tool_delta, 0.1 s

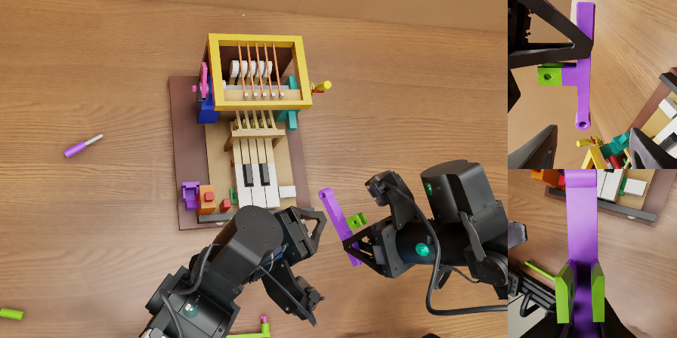R 301 625 83, -45 89 8, 84 39 37, 18. L 219 614 103, 80 45 40, -39 89 -22, 52. Camera 860, 22 93 28, 97 -23 0

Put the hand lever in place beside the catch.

R501488493505502497482 L497486509503497506501
